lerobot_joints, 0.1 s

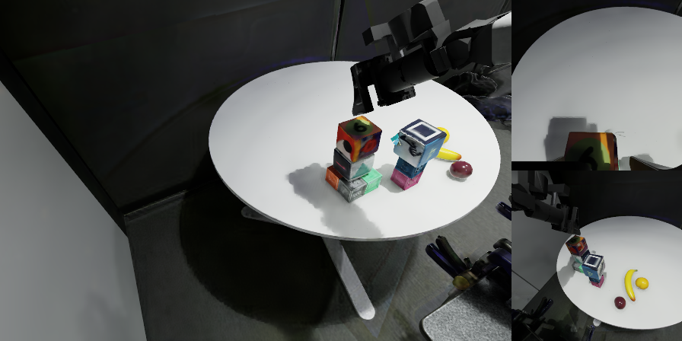R joints 12 123 98 -17 10 9, 556 97 267, 75 -1 -66, -3 -100 -1, 74. Camera 150 541 654, 66 -23 -72, -42 -90 -9
{"j1.pos": 12.1, "j2.pos": 123.1, "j3.pos": 98.1, "j4.pos": -16.5, "j5.pos": 9.9, "j6.pos": 9.4, "grip.pos": 100}

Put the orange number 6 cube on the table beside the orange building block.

{"j1.pos": 12.6, "j2.pos": 125.7, "j3.pos": 98.3, "j4.pos": -16.2, "j5.pos": 10.9, "j6.pos": 9.7, "grip.pos": 100}
